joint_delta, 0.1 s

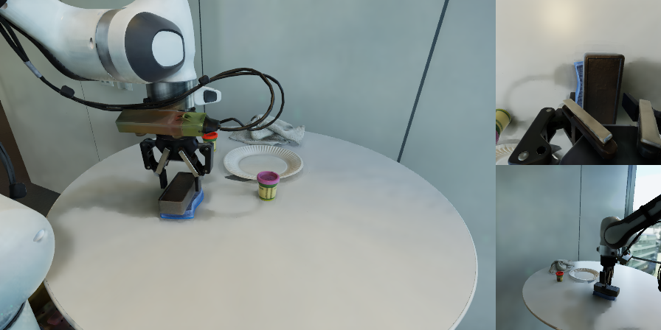R joints 9 -33 -15 -158 -12 125 -14, 347 -39 50, -1 -1 -100, -28 96 0, 70. Camera -62 -350 346, 84 33 -44, 38 -92 3

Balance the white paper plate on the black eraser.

R505503528563493449513499
